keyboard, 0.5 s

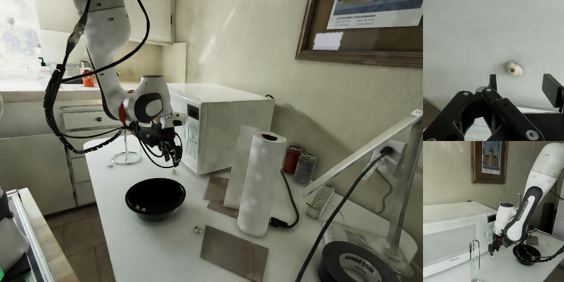R -131 398 757, 17 97 15, -70 1 71, 57. Camera 453, 3 36 93, 100 -8 0

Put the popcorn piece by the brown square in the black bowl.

> d3 f19 w3 x14
